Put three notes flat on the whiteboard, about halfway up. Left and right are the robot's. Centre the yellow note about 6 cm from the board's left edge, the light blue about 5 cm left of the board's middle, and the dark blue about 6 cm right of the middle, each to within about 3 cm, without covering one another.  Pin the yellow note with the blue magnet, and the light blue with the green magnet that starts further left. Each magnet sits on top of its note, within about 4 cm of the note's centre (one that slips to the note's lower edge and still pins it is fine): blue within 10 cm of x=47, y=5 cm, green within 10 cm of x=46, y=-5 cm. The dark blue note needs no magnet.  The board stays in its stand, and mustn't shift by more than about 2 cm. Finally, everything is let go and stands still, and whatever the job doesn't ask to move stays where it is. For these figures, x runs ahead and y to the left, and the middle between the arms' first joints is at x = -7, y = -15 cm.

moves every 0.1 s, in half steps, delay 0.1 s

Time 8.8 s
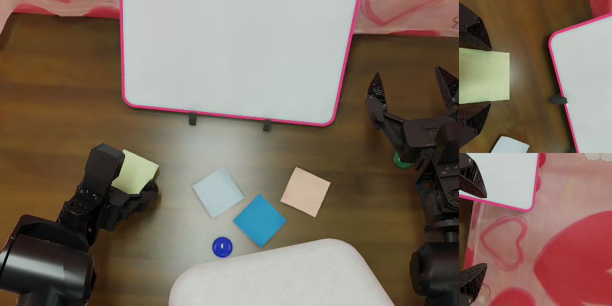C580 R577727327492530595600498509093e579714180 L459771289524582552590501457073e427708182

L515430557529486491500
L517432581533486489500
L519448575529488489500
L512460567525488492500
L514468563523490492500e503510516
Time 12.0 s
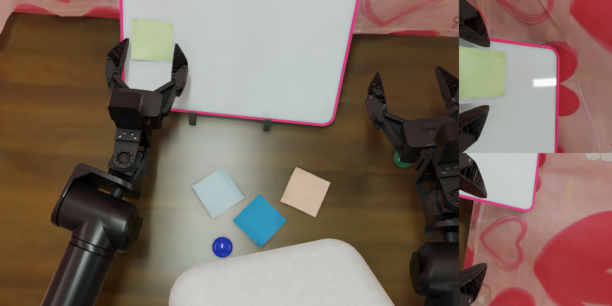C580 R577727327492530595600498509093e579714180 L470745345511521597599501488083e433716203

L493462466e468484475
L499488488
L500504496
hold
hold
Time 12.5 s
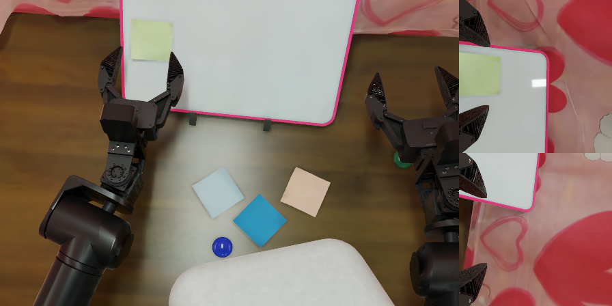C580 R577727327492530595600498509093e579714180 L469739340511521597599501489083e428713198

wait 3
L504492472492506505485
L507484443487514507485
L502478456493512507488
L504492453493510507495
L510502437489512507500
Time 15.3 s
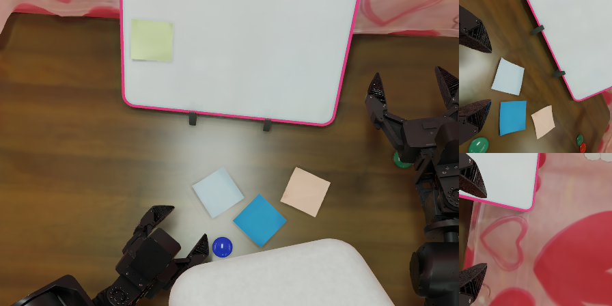C580 R577727327492530595600498509093e579714180 L488759263542572555575506434068e401685177

L528540449486514505500
L524538456488512505500
L516524473494508505500
L517524484494508503500
L518528494494508503500
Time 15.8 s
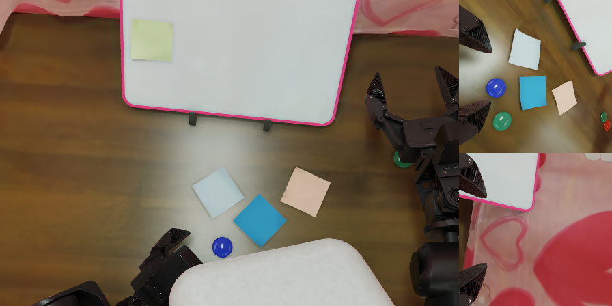C580 R577727327492530595600498509093e579714180 L493769251544579542567503426068e402689180

L516526499496506502500
L514520499496504502500
L512518497
L512512499498502500500
L510512499
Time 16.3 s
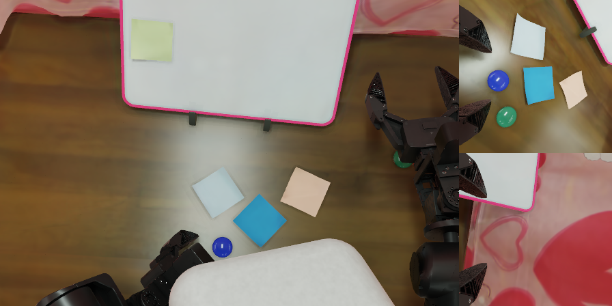C580 R577727327492530595600498509093e579714180 L496774250544582538564502423068e405694183

L508510501498502500500
L508510499498502502500
L506508499498502502500
L508508499
L504504502
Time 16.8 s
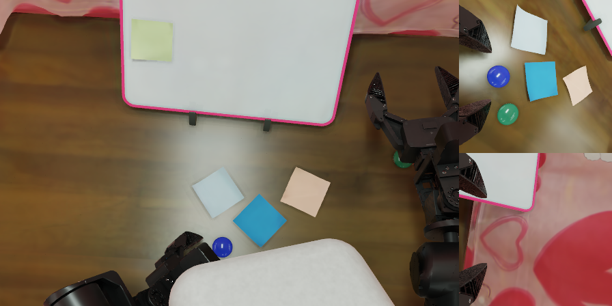C580 R577727327492530595600498509093e579714180 L498776250543583536563501422068e406696185

hold
L502500504
L502500504
L502500504
hold
hold
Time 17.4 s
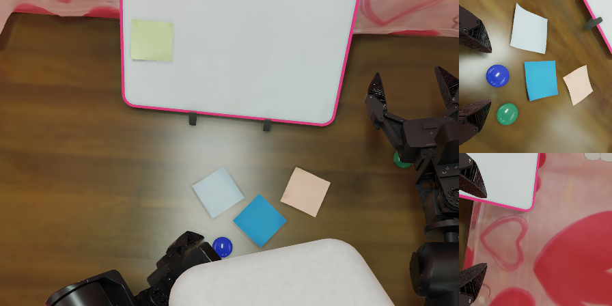C580 R577727327492530595600498509093e579714180 L498777250543583536563501422068e407697185

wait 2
L511514509498502500500
L520530518
L516526517
L511516507
L506506503
L502502502
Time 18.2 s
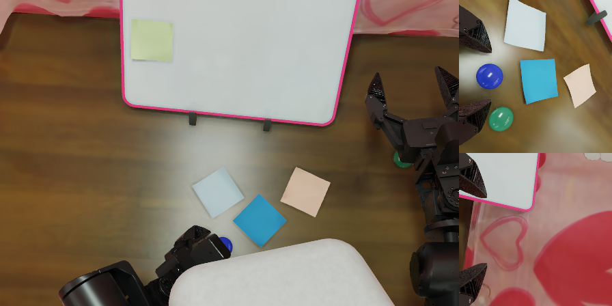C580 R577727327492530595600498509093e579714180 L501782252543583535562500421068e410701188

L500500500500502498484
L500500500500502498484
L496502500500500500473
L498500500500500500481
L498500500500500500480
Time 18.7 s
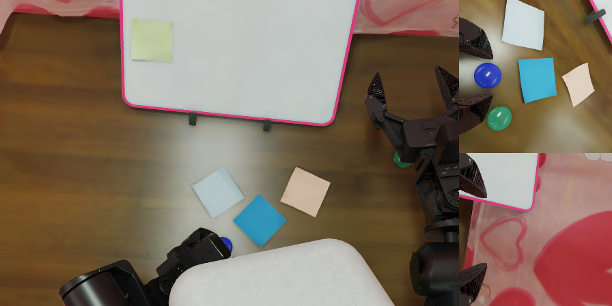C580 R577727327492530595600498509093e579714180 L502781253545582535562500421042e410700188

L498502498500500500488
L495490494500500500492
L493478493500500500492
L490446495500500500492
L485424493
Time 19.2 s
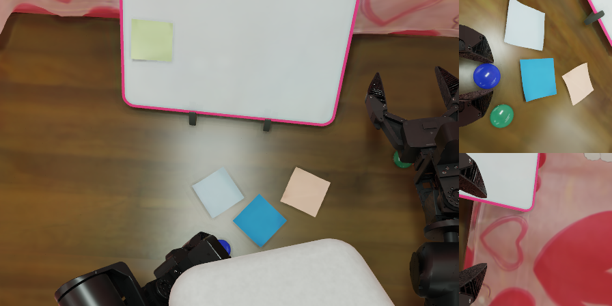C580 R577727327492530595600498509093e579714180 L500777251544583533561499421039e408699187

L494446501
L498480504
L498496502
L500496504
L500498502
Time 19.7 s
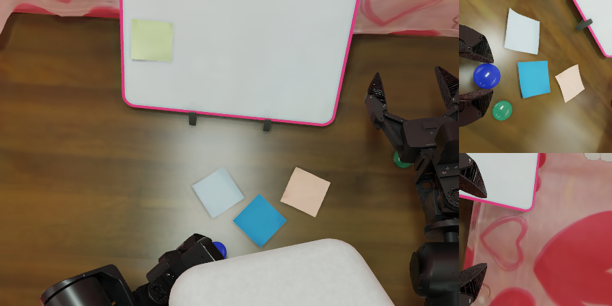C580 R577727327492530595600498509093e579714180 L499771250544583534561499421039e407697186

L500496504
L500498504
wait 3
L493470513508492497490
L484442525515484493490
L474436546517480490490
L464444567517480490490
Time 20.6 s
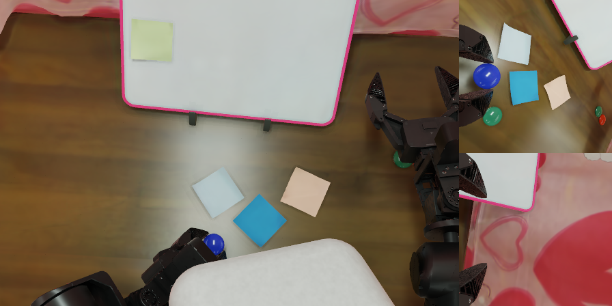C580 R577727327492530595600498509093e579714180 L496761256544577545569503427038e406694181

L464454573515482493490
L470466565513484493490
L477470558511486493490
L475478556512486495490
L475476562513486493490
